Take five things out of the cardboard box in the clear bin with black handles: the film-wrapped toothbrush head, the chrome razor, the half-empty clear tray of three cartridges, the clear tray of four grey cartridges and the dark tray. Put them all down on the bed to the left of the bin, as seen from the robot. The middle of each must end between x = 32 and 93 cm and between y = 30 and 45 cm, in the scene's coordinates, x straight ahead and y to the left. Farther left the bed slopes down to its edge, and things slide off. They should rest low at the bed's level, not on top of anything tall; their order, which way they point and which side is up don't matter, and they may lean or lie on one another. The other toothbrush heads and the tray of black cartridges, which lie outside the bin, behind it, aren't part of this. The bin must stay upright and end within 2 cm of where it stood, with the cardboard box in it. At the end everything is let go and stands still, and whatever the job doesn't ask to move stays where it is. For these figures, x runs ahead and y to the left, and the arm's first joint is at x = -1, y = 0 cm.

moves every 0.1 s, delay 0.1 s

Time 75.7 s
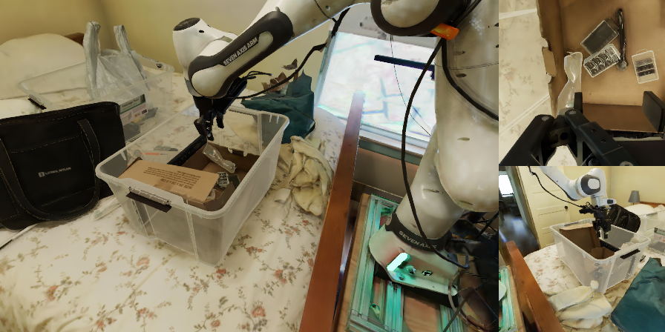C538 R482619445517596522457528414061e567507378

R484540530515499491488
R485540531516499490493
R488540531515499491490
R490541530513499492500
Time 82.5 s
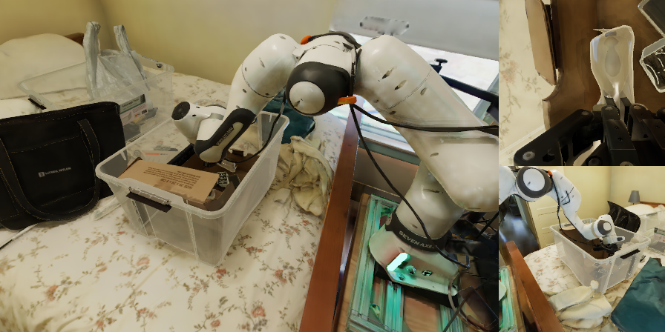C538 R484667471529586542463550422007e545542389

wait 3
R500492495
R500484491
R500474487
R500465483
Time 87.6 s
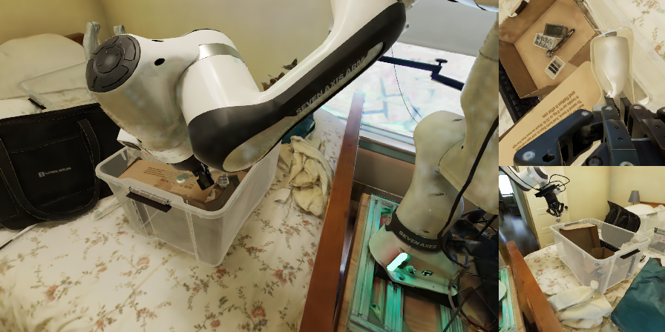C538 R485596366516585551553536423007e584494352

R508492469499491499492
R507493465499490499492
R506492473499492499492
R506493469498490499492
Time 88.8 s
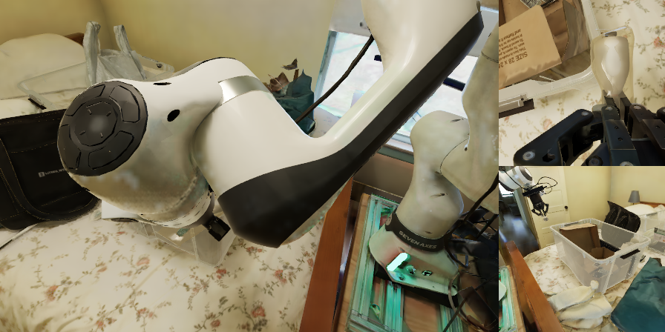C538 R490598336509586551578525443007e585494346

R497516472497489498492
R496522470497489499492
R494518476497492500492
R494524475497491500492
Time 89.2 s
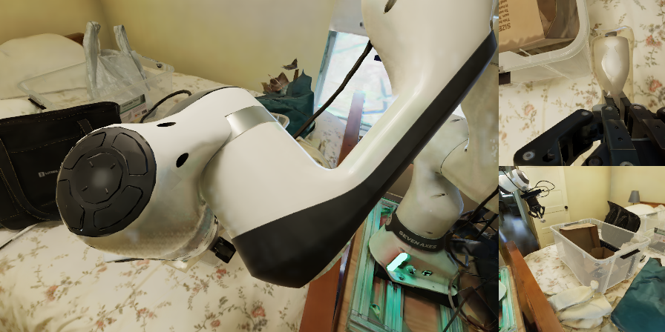C538 R491603328508586551585520452007e583495344

R493529475497490500492
R492523480497491501492
R492529482498490500492
R491533484498489500492
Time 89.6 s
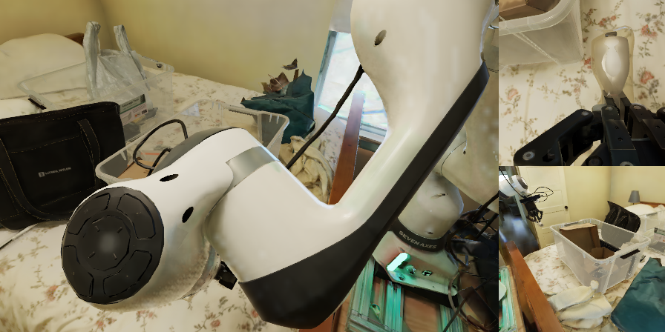C538 R492612320508587549589516458007e579498341

R490526489499490501492
R490531491499489501492
R490535492498488501492
R490527494498489502492
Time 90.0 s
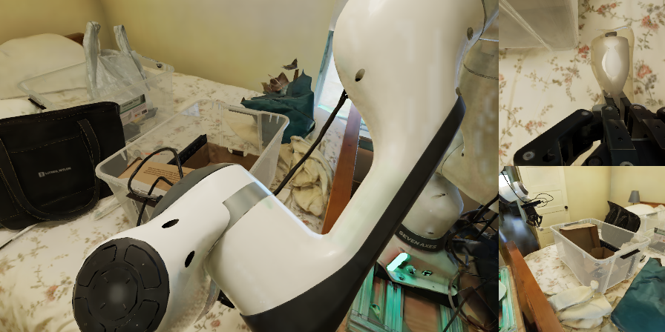C538 R492622317507587548593512465007e574501340

R491532496499489502492
R492536498499488501492
R492528498499490502492
R493533498499492502492
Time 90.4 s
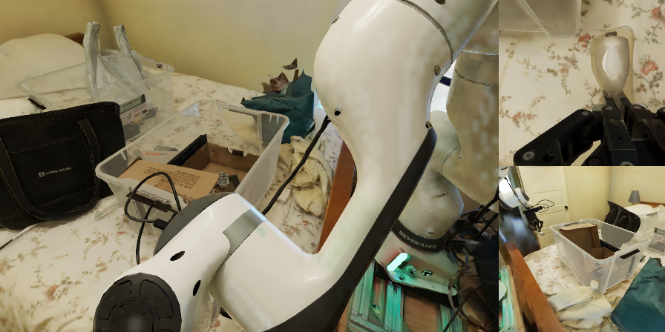C538 R492632316506587548596509472007e570504339

R492536499499495503492
R492528499499496504492
R492533500499497505492
R491537499499498505492
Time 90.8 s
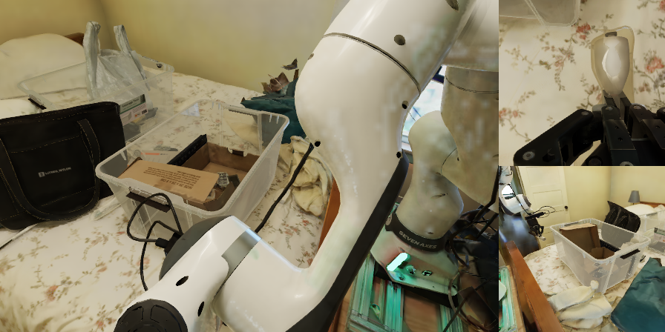C538 R492641316506588548596507475007e565508338

R491528499499498505492
R491533498499498505492
R490535497499498506492
R489528496499499506492
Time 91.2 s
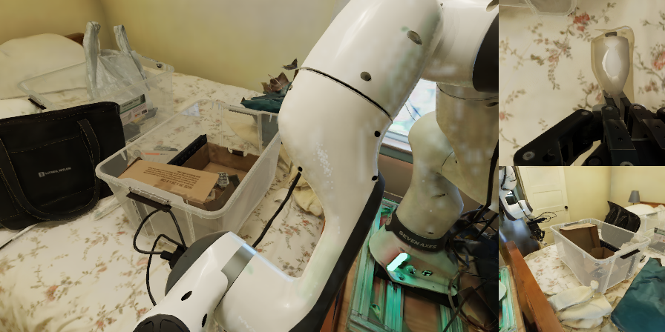C538 R493652317506588548597507475007e560513336

R489529496500499506492
R488527495499499505492
R487525495499498506492
R487522495499498505492
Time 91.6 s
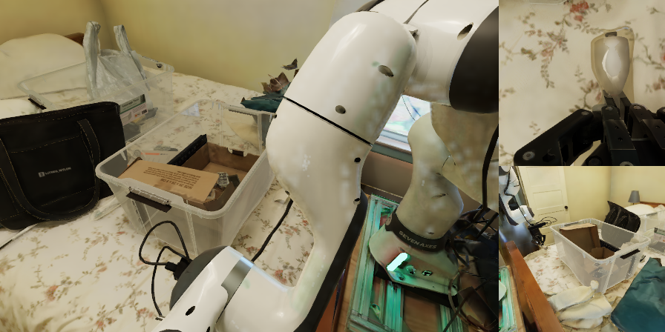C538 R493660317506588548597507475007e557517335

R488519495499498505492
R488515495499499505492
R488512495499499506492
R488510495499499506492
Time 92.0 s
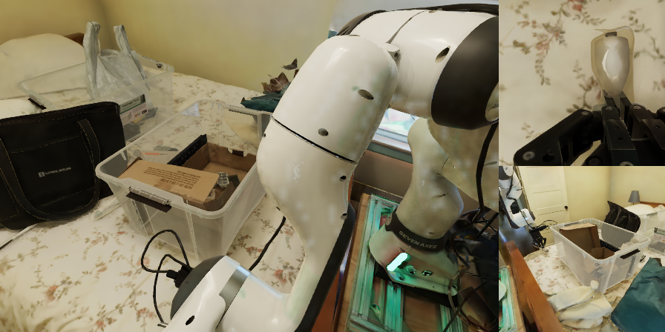C538 R493667317506587548597507475007e554521334

R488507495499498506492
R489507495499498505492
R489507495499498505492
R489507495498499505492
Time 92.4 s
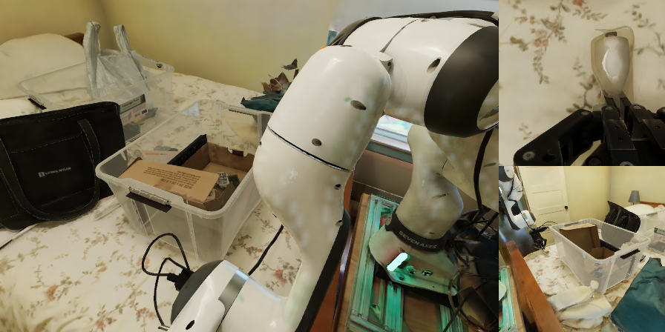C538 R493669317506587548597507475007e553523333

R489506495498499506492
R489503495499498506492
R490501495499498505540
R490501495499498505540
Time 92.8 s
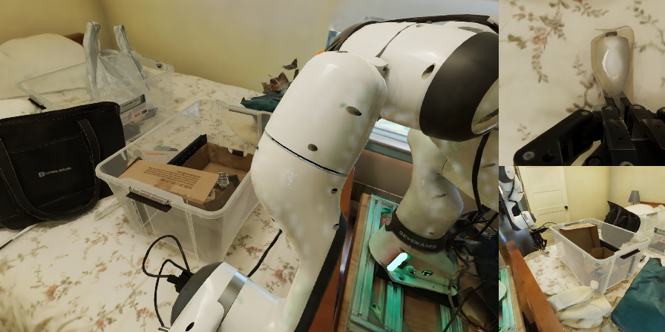C538 R493670317505587548597508475008e552524333

R490501495499498505538
R490500496499499505528
R492500497499499504518
R495500498499499503508
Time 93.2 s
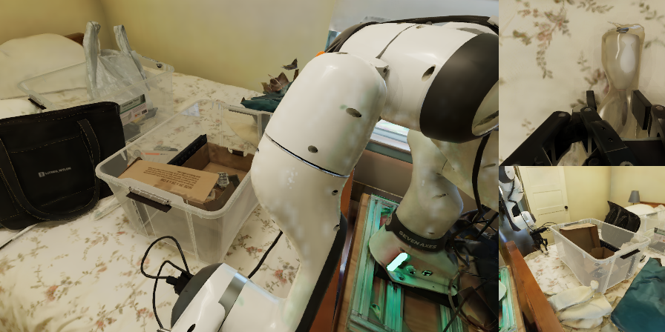C538 R491670316502588548596511476048e552524333

R498500499
hold
hold
R502500501
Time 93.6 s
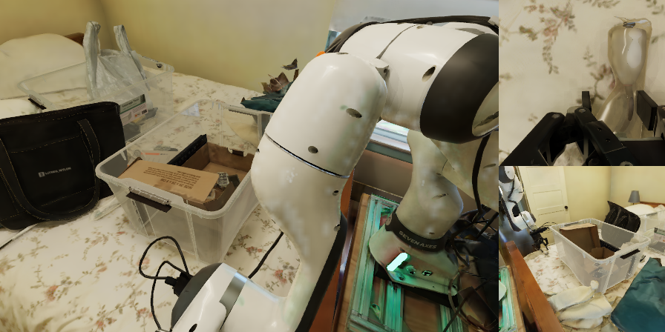C538 R490670316500588547596512477047e553524333

R503500501
R503500501
R502500501
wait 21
R501483500
R500466500
R501443500
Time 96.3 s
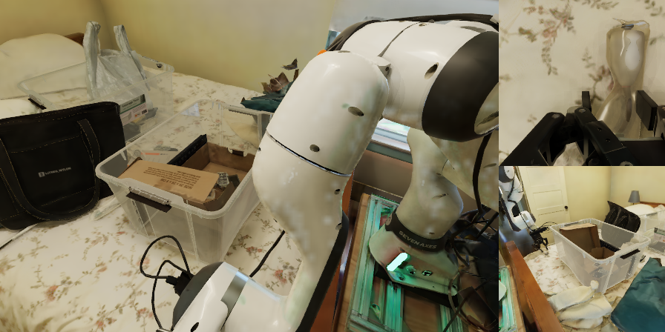C538 R489668316499588547596513477047e555521333

R504425501
R508415501500501497500
R510411501499501496500
R512416502499504496500
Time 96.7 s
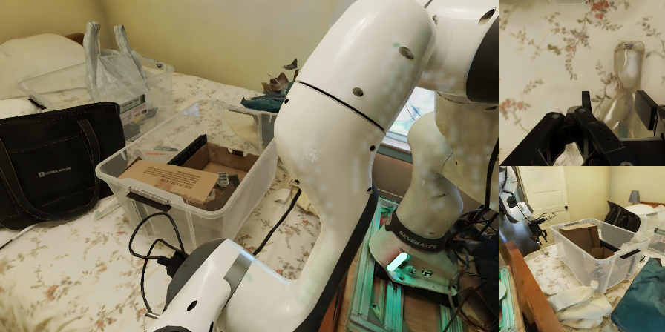C538 R487649315497588548596516477047e562512336

R512422503499508496500
R512432505498515497500
R510439507498520498500
R506445513497524499500
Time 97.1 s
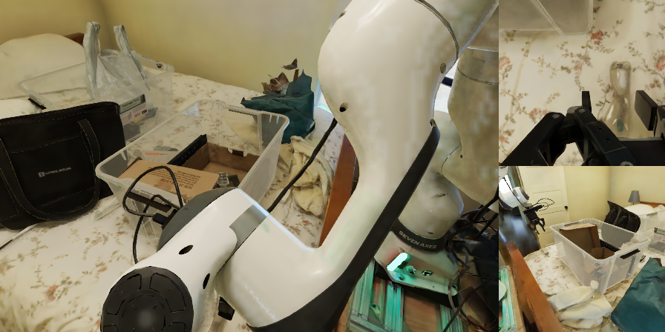C538 R489623318501588548592517465047e574501340

R502448518497527500500
R500454526497527501500
R498459531497526501500
R498469531497526501500
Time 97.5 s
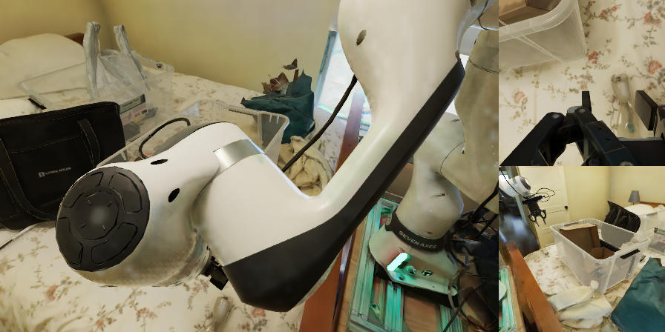C538 R488608326509589545580521443047e579497344

R499477527497525500500
R499484522497526500505
R499488518497527501505
R498491518497529501506
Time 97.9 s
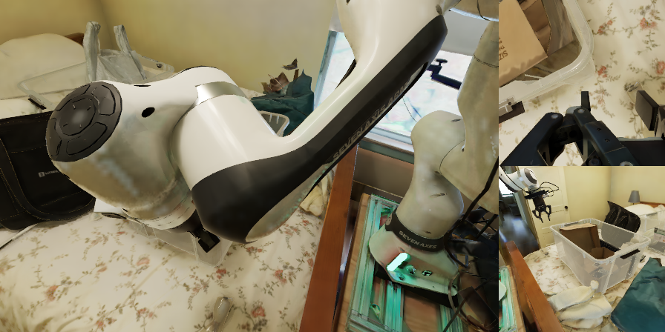C538 R487603336515590542565523427050e581496347

R498491519496529501500
R497492523496529501505
R496492526496529502500
R495494530496529502505
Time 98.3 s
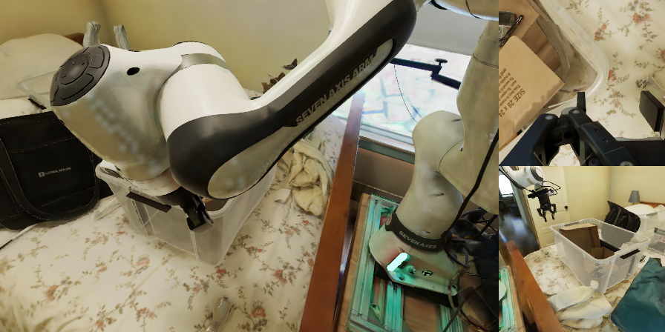C538 R486601345522591535541524412057e580496349

R495495533496528501500
R495496535496527501505
R494497535496526501500
R493498535496525501500
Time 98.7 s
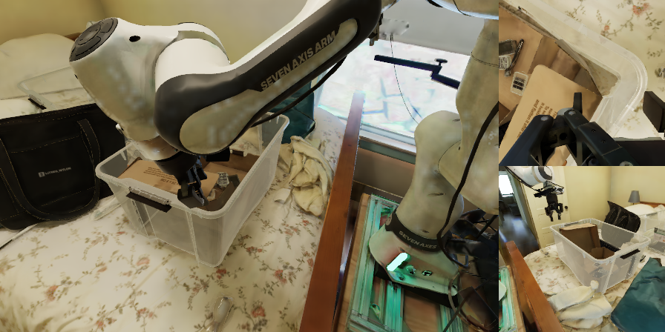C538 R485599361526593527511525404064e579496354

R491499535496524501500
R489500535496524502504
R488502535495524502500
R486503535495524502506
